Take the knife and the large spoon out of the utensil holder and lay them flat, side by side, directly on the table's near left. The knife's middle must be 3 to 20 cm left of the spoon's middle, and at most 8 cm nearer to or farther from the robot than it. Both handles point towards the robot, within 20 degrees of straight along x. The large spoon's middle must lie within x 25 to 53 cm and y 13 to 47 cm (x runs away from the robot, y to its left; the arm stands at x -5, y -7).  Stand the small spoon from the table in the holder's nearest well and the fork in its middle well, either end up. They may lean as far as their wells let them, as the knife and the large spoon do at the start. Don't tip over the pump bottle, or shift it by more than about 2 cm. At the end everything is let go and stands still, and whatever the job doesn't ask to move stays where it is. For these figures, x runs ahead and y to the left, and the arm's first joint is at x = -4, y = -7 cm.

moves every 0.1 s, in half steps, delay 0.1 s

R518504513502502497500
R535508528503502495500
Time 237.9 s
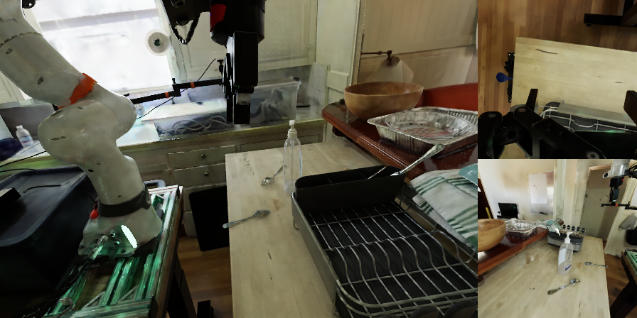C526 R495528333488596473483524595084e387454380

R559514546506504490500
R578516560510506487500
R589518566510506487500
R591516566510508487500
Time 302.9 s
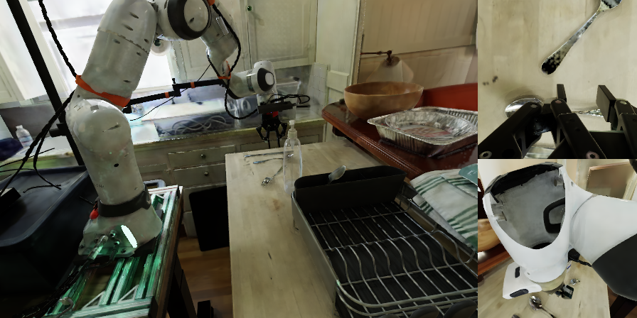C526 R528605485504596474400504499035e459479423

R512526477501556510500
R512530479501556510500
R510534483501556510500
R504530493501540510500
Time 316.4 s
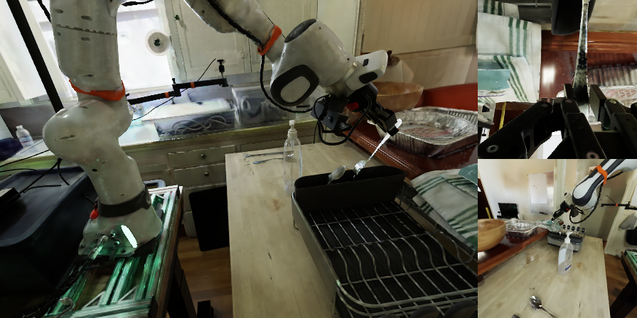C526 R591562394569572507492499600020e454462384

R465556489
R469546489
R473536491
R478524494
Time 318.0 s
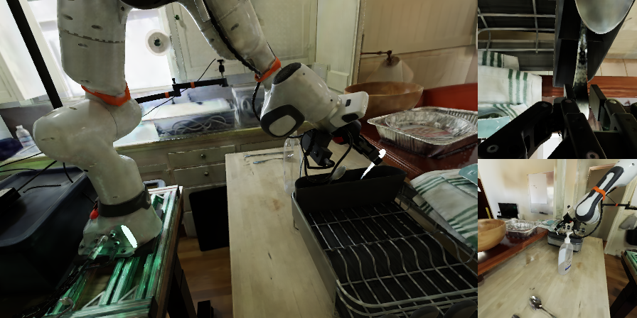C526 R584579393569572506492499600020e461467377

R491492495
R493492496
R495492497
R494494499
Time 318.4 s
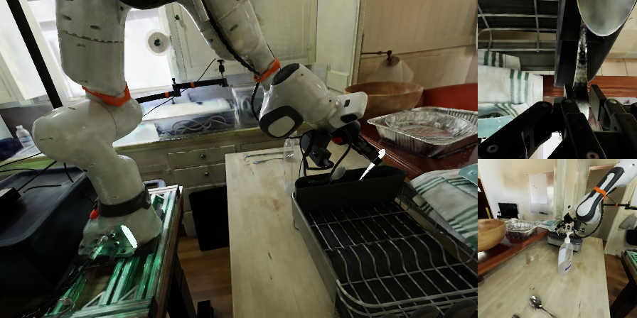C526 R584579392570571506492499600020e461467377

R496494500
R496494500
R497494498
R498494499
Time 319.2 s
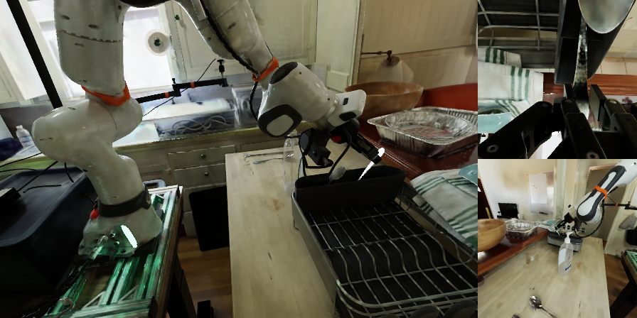C526 R583578392570571506491500600020e460466377

hold
R500502500501500503521
R500502500501500503521
R500502500501500503521
R500502500501500503513
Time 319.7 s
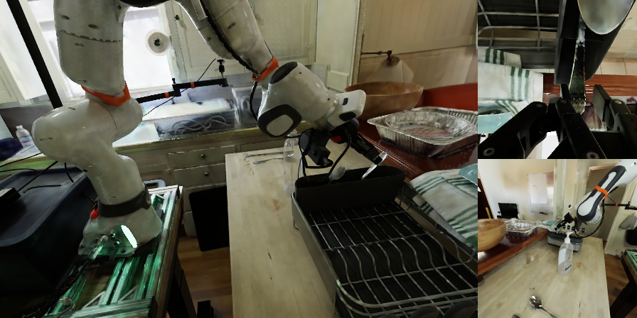C526 R583578392570571506491500600037e460466377

hold
hold
hold
hold
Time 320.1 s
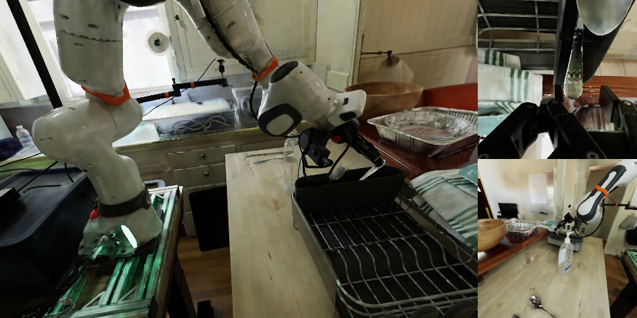C526 R583578392569572506491500600040e460466377

hold
hold
R503500502
R503500502
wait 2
R493486500
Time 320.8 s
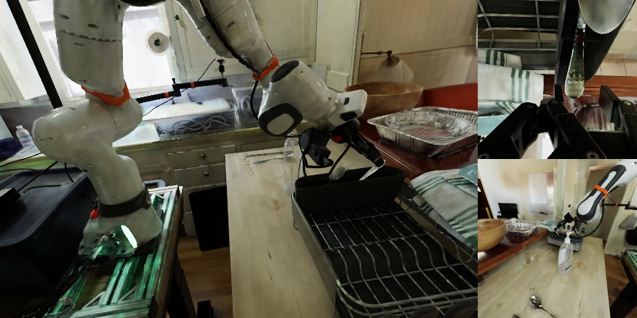C526 R583578392569572506491500600040e459465377

R482470499
R470440496498500508507
R456416495498500515507
R458422496498500515505
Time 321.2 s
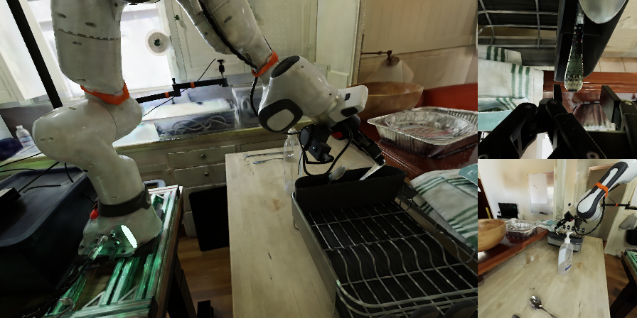C526 R582574391567574506491500600048e455463380

R462422505499498513512
R462434501499500518512
R458432496499502530510
R458430492497504533508
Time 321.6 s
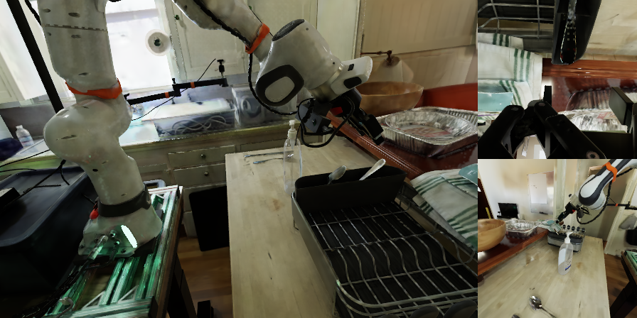C526 R579561392560580507489500599060e443456385

R462424489497504533508
R476444490497504521508
R486474492497504512500
R495500492494504506500
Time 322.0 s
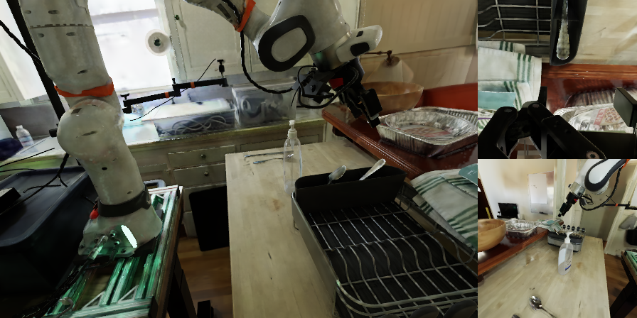C526 R574549392549587507490497599068e435453384

R500518493494502503500
R501518494494502503500
R503518495
R503516495
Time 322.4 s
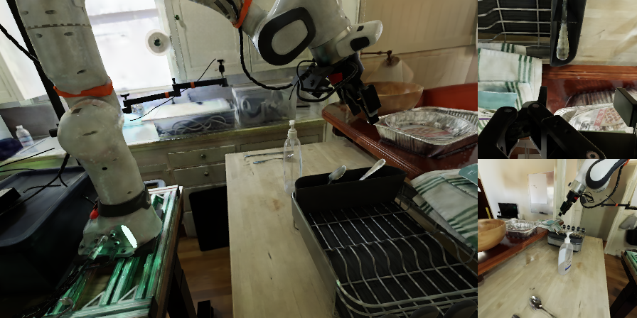C526 R574550392548588506491499600068e434453383

R505512496
R505506496
R506500497
R506496497
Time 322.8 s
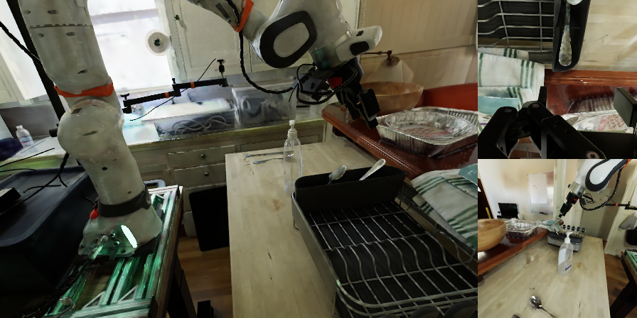C526 R573552391547588504491500600068e435453384

R505494499
R505496499
hold
hold
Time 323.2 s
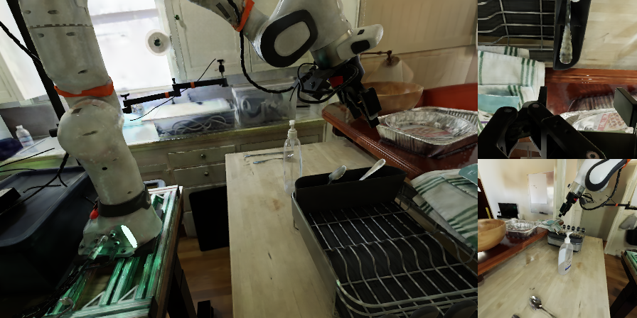C526 R574551391547588504491500600068e435453384

hold
hold
hold
hold
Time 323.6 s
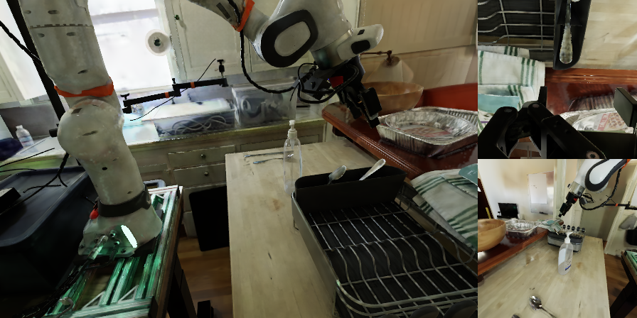C526 R574552391547588504491500600068e435454384

hold
hold
hold
hold
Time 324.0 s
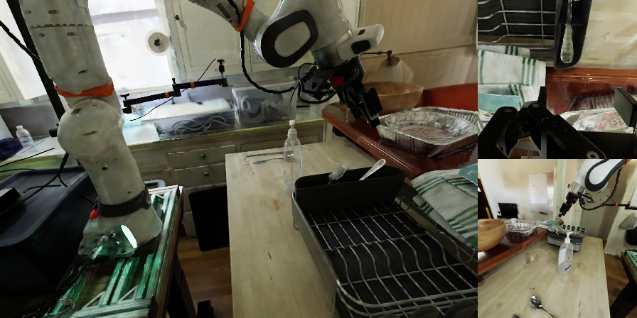C526 R574552391548588504491500600068e435454384

hold
hold
hold
hold
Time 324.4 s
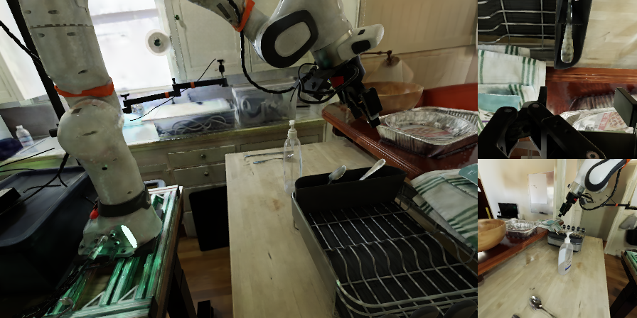C526 R574552391548588504491500600068e435454384

done
